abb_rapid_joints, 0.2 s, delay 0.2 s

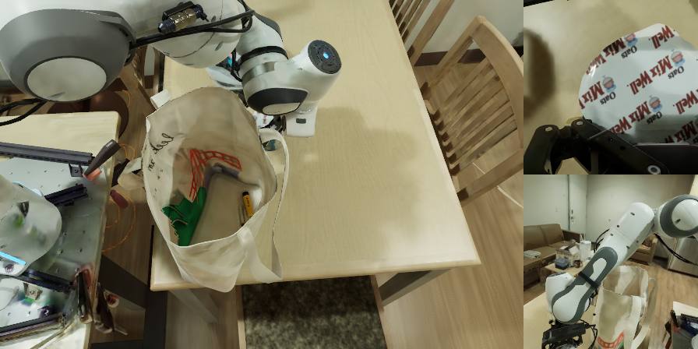R joints 6 47 16 -104 6 141 57, 538 258 45, -23 20 -95, 69 73 -1, 88. Camera 479 -295 852, 2 47 -88, 100 -6 -1
MoveAbsJ [6.0,46.8,15.7,-104.3,6.3,141.0,57.1], vmax, fine, tool0;
g_MoveTo 88.0;

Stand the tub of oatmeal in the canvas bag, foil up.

MoveAbsJ [5.7,45.6,16.1,-105.8,6.3,141.6,57.3], vmax, fine, tool0;
